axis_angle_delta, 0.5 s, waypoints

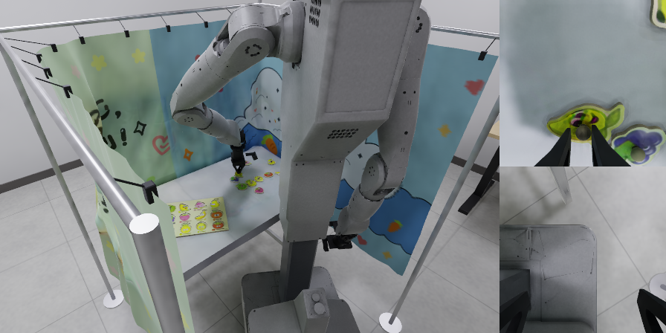R 85 -210 -210, 39 0 -92, 0 -100 0, 89. L 472 226 21, 1 0 -100, -100 -4 -1, 17. Base. Head 17 69. Camera -868 326 968, 82 -10 -56, -12 -99 0

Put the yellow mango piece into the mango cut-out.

right position: 0.0 0.0 0.0; rotation: 0.33 0.93 0.13 0.1; gripper: 8.9
left position: -0.4 -0.3 0.7; rotation: -0.57 0.67 -0.47 0.6; gripper: 0.0
base: 0.0 0.0 0.0
head: 0.0 0.1
